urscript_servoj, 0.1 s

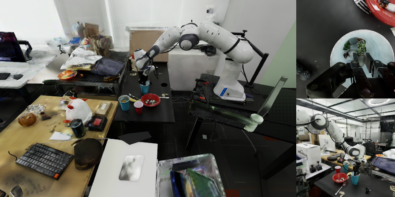R joints 8 67 -15 -75 20 130 2, 673 -30 90, -16 4 -99, 27 96 -1, 16. Camera 201 1063 926, 28 -71 -64, -93 -37 0
servoj([0.1386, 1.1615, -0.2553, -1.3047, 0.3465, 2.2694, 0.0310])
rq_move(206)

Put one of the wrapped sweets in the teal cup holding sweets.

servoj([0.1403, 1.1499, -0.2531, -1.3168, 0.3456, 2.2646, 0.0277])
rq_move(254)
